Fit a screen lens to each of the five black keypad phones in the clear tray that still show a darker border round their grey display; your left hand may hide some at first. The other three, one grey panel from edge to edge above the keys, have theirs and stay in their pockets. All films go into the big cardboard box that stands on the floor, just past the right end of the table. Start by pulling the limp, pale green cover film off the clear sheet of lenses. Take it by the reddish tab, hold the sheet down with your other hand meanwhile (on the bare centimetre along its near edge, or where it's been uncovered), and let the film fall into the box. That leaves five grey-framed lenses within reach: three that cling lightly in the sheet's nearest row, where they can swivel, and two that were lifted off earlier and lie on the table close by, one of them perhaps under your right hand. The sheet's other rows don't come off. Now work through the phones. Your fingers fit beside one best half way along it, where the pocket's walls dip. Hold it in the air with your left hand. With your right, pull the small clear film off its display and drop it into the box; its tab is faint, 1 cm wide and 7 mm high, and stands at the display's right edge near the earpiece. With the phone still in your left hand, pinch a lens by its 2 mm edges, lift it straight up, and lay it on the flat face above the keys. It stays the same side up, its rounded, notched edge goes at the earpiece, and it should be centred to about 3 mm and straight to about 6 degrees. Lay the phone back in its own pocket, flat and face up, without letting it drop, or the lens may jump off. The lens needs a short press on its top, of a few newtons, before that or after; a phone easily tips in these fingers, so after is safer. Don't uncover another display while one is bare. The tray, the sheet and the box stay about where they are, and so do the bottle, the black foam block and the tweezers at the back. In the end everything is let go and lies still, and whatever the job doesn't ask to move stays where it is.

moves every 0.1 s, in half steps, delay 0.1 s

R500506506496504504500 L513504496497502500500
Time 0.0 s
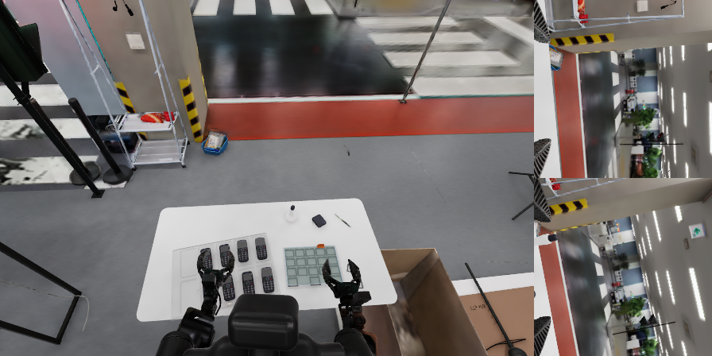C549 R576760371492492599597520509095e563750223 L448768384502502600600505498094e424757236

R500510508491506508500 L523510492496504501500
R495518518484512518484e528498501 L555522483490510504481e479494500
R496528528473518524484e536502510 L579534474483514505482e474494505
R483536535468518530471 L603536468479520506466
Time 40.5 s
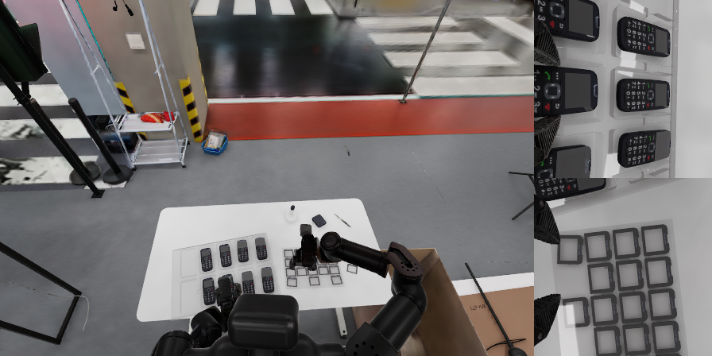C549 R541794365499600504600501494045e608700320 L456812355483572568597500525054e411756248

R500500500500500500471e498490504 L531458507504506502490
R494500500499500499481 L573474503503512500490
R485500498497500500493 L608484502501518499490
R466500499 L623490501501522499490
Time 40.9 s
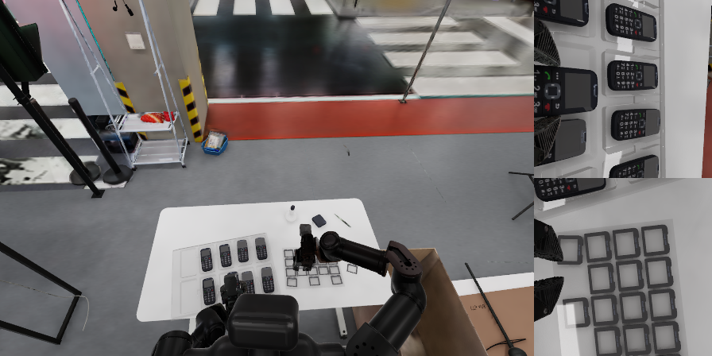C549 R540794364499600504600501494018e606700321 L469806355488571570599500516054e416758251

R452500498 L626492501501522499490e571526527
R435502494499500499500 L627494500500522500490e575524529
R427502494 L629492498500520500490
R425500495499498499500 L609492503500518500490
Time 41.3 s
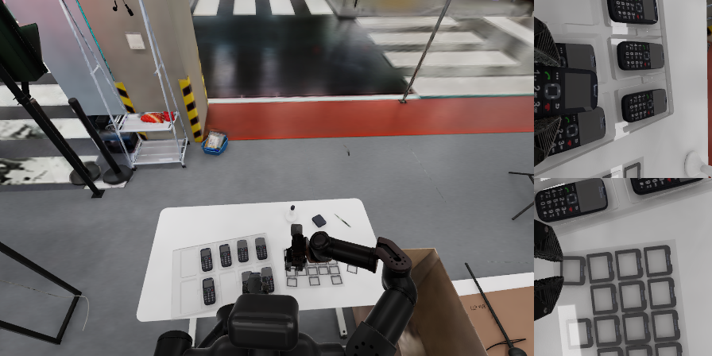C549 R528794364500600503600500494017e599701326 L495806354499571571600500501054e429763257

R432500497 L595494503501516499490
R445502499499500499500 L552496504503510500490
R458502498 L525496501
R477502499 L506496503e493500520
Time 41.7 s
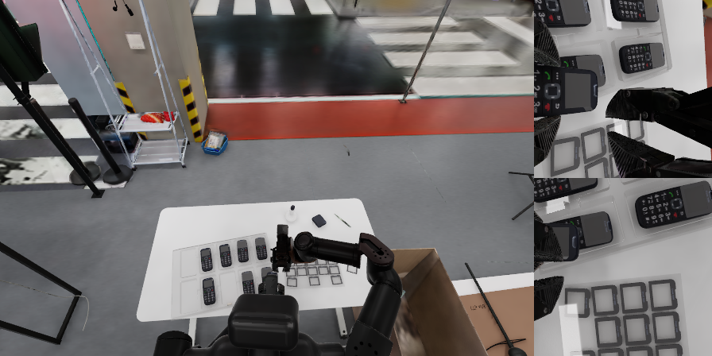C549 R516794363501600502600499494017e591703331 L508805354505571571600500493054e436764262

R492500500 L503496503e489498521
L497498506
L496498504
L497498503
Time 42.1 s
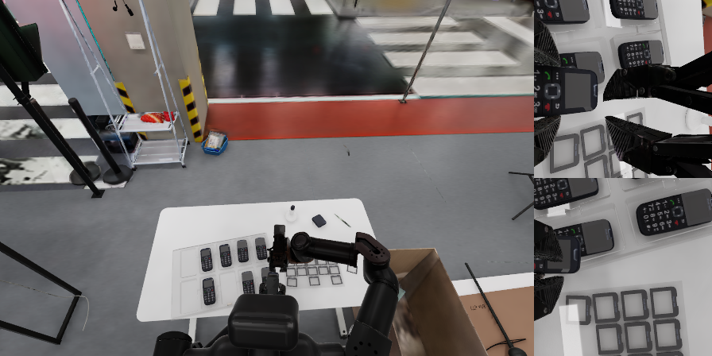C549 R514794363501600502600499494017e589703332 L509805354505571571600500493054e435764264

L497498503
L497498503
hold
hold
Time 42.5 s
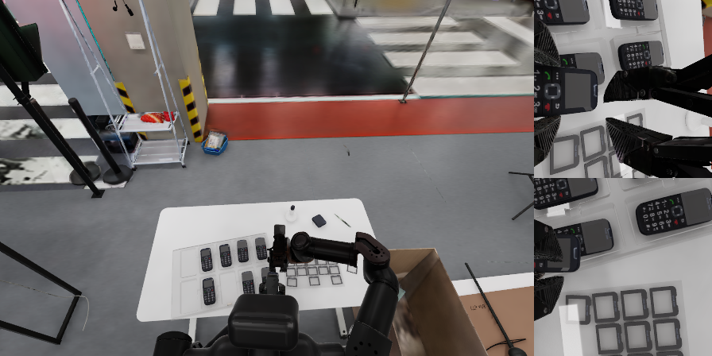C549 R515794363501600502600499494017e589703332 L508805354505570571600500493054e435764264

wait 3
R500510497
R499520496
R500530492497500500500
R502534490
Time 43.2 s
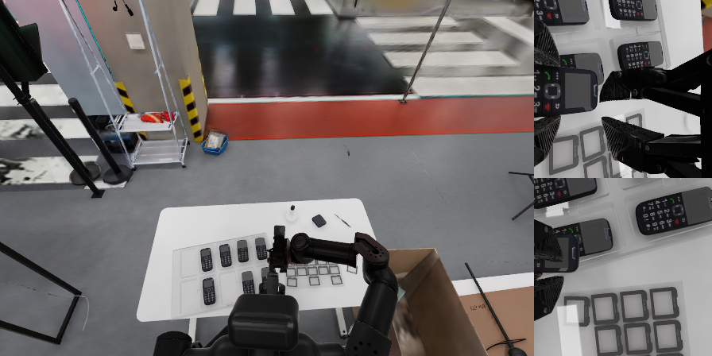C549 R514797363501600502600499494017e589704332 L508805355505570571600500493054e435764264

R503526494
R502518496
R500510497
R500506497
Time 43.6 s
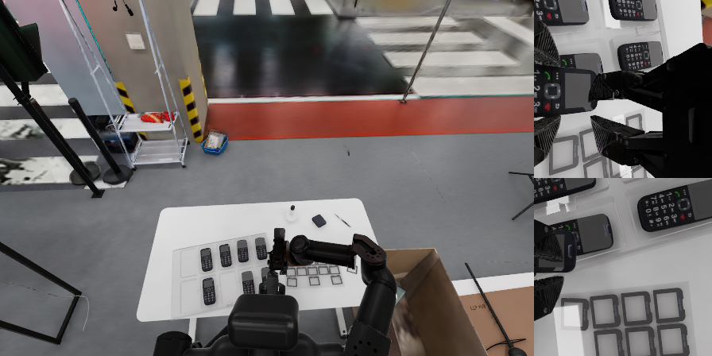C549 R515801362501600501600499494017e588706332 L508805355505570571600500493054e435764264

R500502497499500501482
R500502497499500501482e500492503
R501502499500500500489e500492503
hold
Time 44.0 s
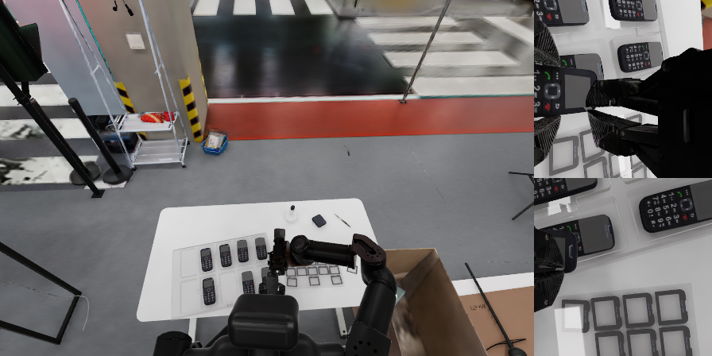C549 R514801362500600501600500494004e588706332 L508805355505570571600500493054e435764264

hold
hold
R501496499
R500490500
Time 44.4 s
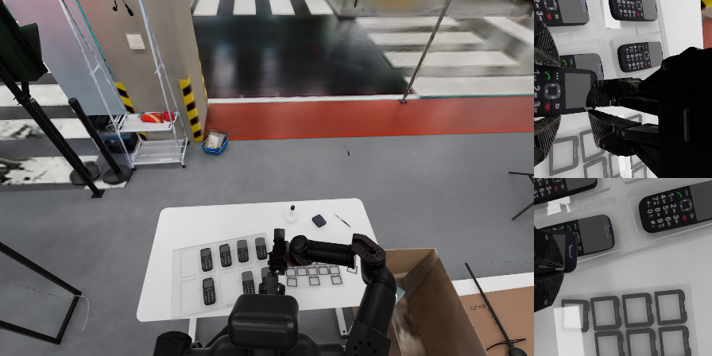C549 R514801362501600501600499494004e588705332 L508805355505570571600500493054e435764264

R499478501
R497466503
R507466505
R517470504503500500497
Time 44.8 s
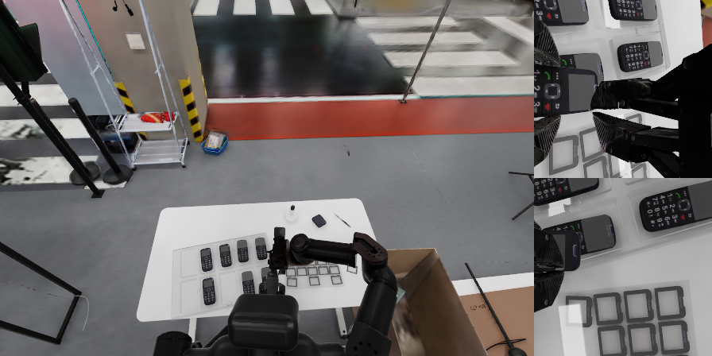C549 R515797362501600501600499494004e590703331 L508805355505570571600500493054e435764264

R557484500503500497497
R587492494503502494497
R619500491505504493497
R627502487506502492497
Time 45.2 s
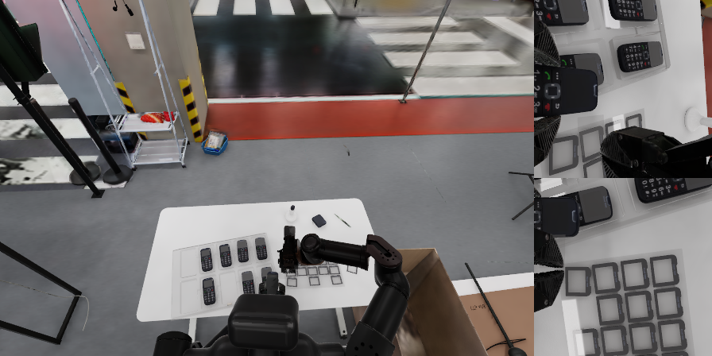C549 R532795362506600504600495492004e601700325 L508805355505570571600500493054e435764264

R634504486505504490497
R631504486505504493497
R632504487505504493497
R634502486506504492497
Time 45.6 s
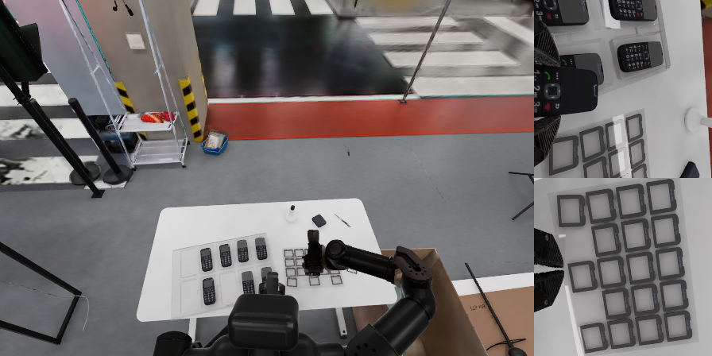C549 R561797359513599508599488489004e615697311 L508805355505570571600500493054e435764264

R632502487506504492497
R632504487505506493497
R634504489506506492497
R635504487506506492497
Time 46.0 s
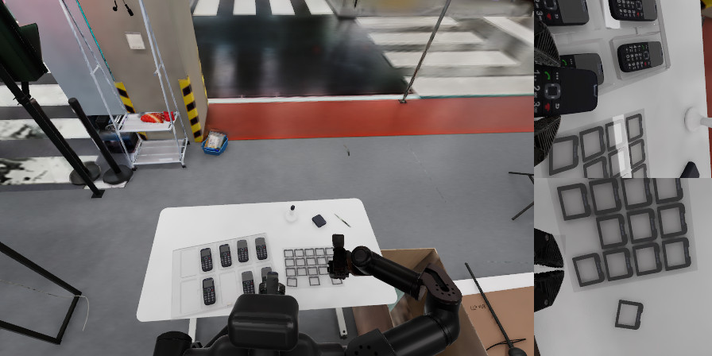C549 R590798357520597512597482486004e625694296 L508805355505570571600500493054e435764264

R632504487505506493497
R635502490506506492497
R635502490506506492497
R634504489506506492497
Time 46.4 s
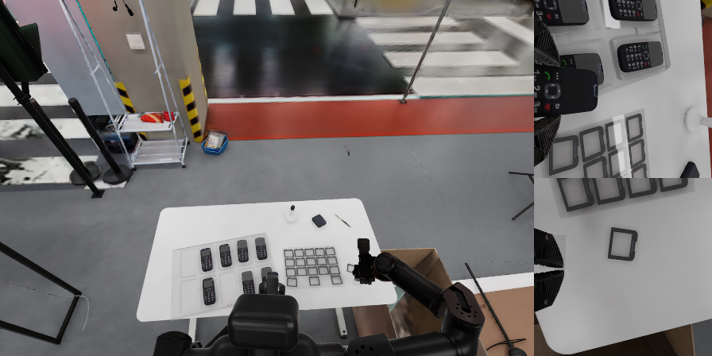C549 R618799355527595515595476482004e629692284 L508805355505570571600500493054e435764264

R634504489505506490497
R634504486503506492497
R635504487506506492497
R635504487506506492497
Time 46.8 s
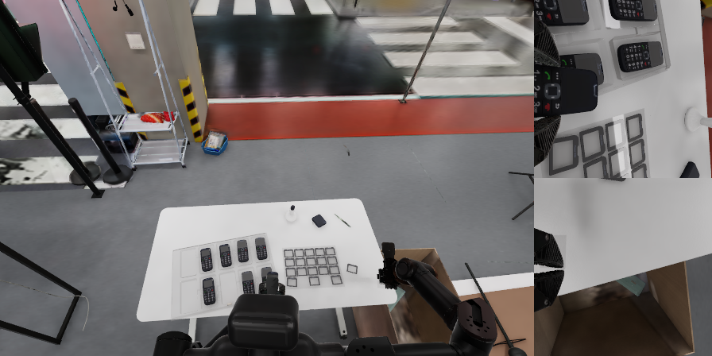C549 R647800353534592519593470478004e631691277 L508805355505570571600500493054e435764264

R634506486505506493497
R635506485506506492497
R631506486506506492497
R624506484505506493497
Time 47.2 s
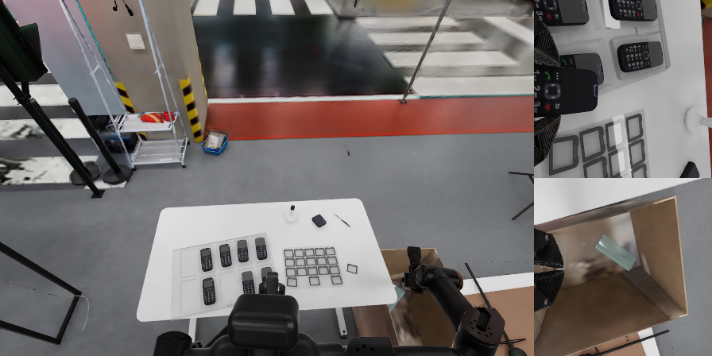C549 R675801350540589521590465474003e631692276 L508805355505570571600500493054e435764264

R591504493503504494514
R561504493502504496506
R525502501501502499514
R507500502500500500510
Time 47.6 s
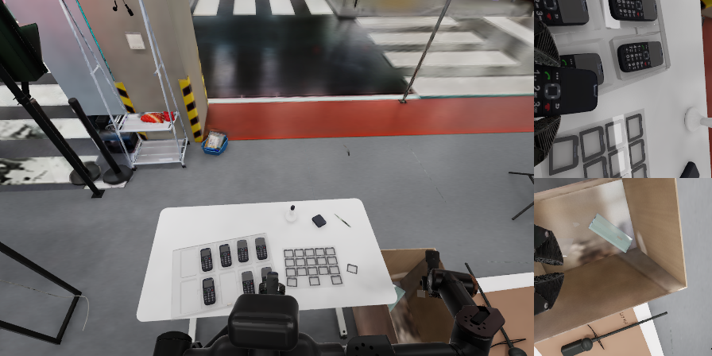C549 R689802348544587521588462471011e630693278 L508805355505570571600500493054e435764264

R496502504501498501508
R496502504
R494502503
R494500503
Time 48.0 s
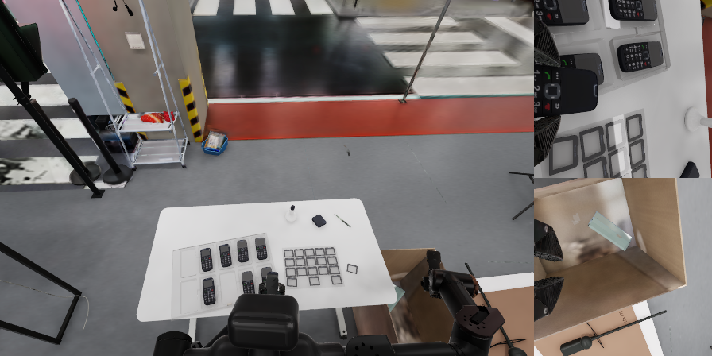C549 R689802349544587522588463472018e630693278 L508805355505570571600500493054e435764264

R494500503
hold
hold
hold
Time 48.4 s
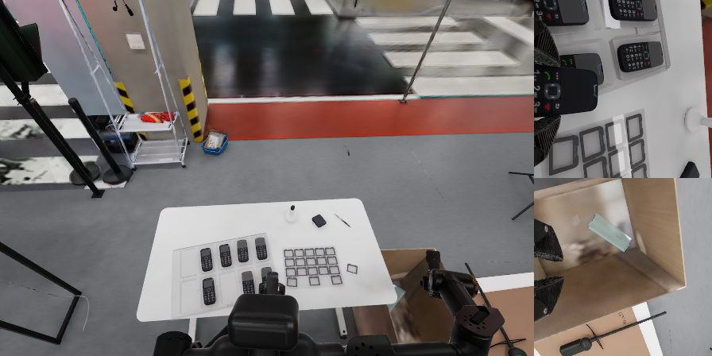C549 R689802349543587522589463472018e630693278 L508805355505570571600500493054e435764264

R486502505499500501510
R470504511497502506510
R431508528497500511525
R402510541494500514520
R379514549492500518531
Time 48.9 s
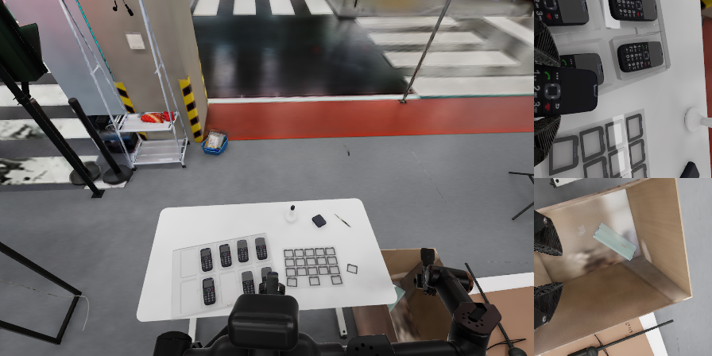C549 R676804352537591518590468471040e629693282 L508805355505570571600500493054e435764264

R370514554493498520523
R370514551491498519515
R372516550491500519506
R375514553492500518500
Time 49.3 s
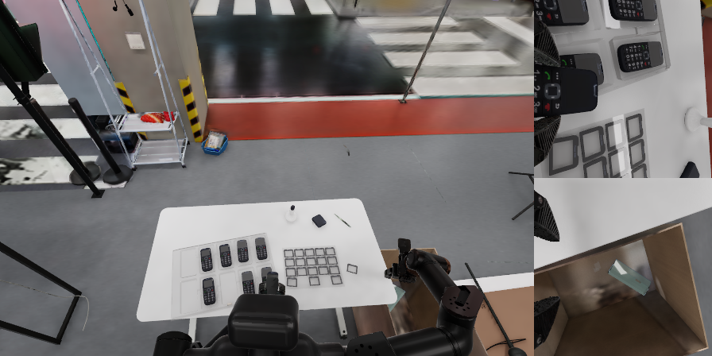C549 R649807362523597512594481473062e626695293 L508805355505570571600500493054e435764264

R376516546491500519500
R373518546491500519500e465534559
R376518546491500517500e461540558
R388520538492502518500
